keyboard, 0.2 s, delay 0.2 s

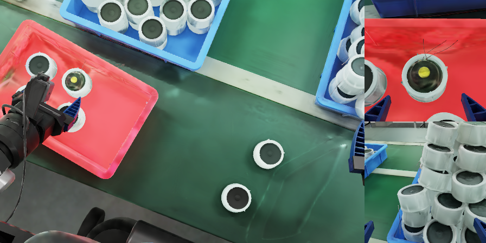R 390 810 114, 7 29 95, 99 5 -9, 102. L -273 964 218, 32 69 64, 90 0 -44, 73. Camera 1047, 0 99 16, 100 0 0

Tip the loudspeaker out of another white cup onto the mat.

L> d4 f9 w9
